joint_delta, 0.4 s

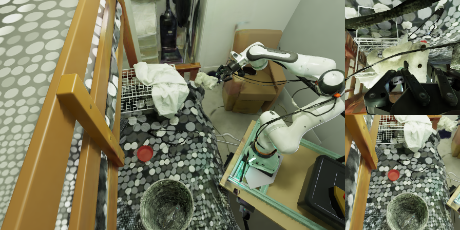R joints 49 -50 -84 -130 6 125 -94, 469 -207 378, 44 67 -60, -83 55 0, 41. Camera 199 706 1279, 32 -45 -83, -81 -58 0

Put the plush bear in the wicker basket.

R171488895280459502713460
